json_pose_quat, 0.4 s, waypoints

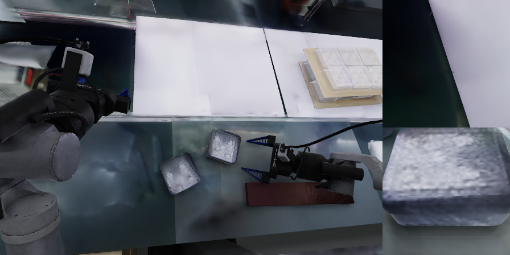R 304 -122 25, 32 85 -41, 93 -36 0, 103. L 442 327 226, 81 -19 -56, -24 -97 -1, 103. Camera 144 204 696, 36 -18 -92, -6 -98 17
{"right": {"position": [0.304, -0.122, 0.025], "rotation": [0.308, -0.693, -0.476, -0.445], "gripper": 0.103}, "left": {"position": [0.442, 0.327, 0.226], "rotation": [0.054, 0.876, -0.107, 0.467], "gripper": 0.103}}

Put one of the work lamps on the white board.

{"right": {"position": [0.313, -0.103, 0.005], "rotation": [0.294, -0.704, -0.480, -0.433]}}
